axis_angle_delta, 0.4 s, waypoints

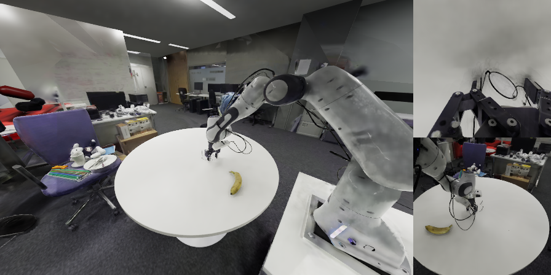R 676 -45 8, 0 0 -100, 20 98 0, 70. Camera 168 542 571, 63 -64 -44, -72 -70 0

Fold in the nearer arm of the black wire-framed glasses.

position: 0.5 0.2 0.2; rotation: -0.05 0.04 1.00 5.2; gripper: 6.3
